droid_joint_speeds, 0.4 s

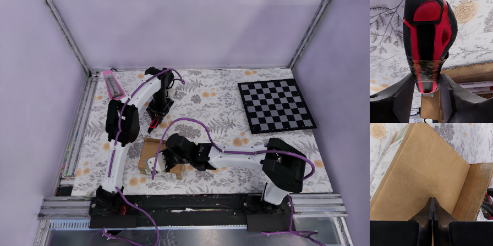R joints 67 97 58 0 -8 -52, 180 117 112, 18 77 -62, 77 28 57, 0. L joints -24 135 121 -80 -1 4, 379 153 71, -6 4 -100, -46 -89 -1, 33. Camera -169 14 958, 51 1 -86, 0 -100 -1

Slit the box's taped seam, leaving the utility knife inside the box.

[0.00, 0.00, 0.00, 0.01, 0.00, 0.00, 1.00, 0.00, 0.00, 0.00, 0.00, 0.00, 0.00, 0.73]
